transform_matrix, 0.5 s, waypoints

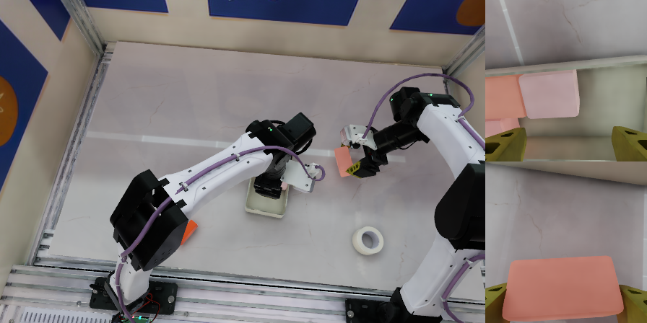R 377 -205 71, -14 59 -80, 99 10 -9, 66. L 303 -13 83, 9 -16 -98, -97 21 -12, 61. Camera 40 59 802, 38 2 -92, 8 -100 1
right matrix: -0.030 0.990 -0.135 0.377 0.801 0.105 0.590 -0.205 0.598 -0.091 -0.796 0.071; gripper: 0.066
left matrix: -0.230 -0.969 0.090 0.303 -0.963 0.213 -0.164 -0.013 0.140 -0.124 -0.982 0.083; gripper: 0.061

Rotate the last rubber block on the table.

right matrix: -0.035 0.999 -0.037 0.387 0.982 0.041 0.187 -0.230 0.188 -0.030 -0.982 0.083; gripper: 0.051
left matrix: -0.337 -0.936 0.096 0.257 -0.940 0.329 -0.093 0.064 0.055 -0.121 -0.991 0.113; gripper: 0.072
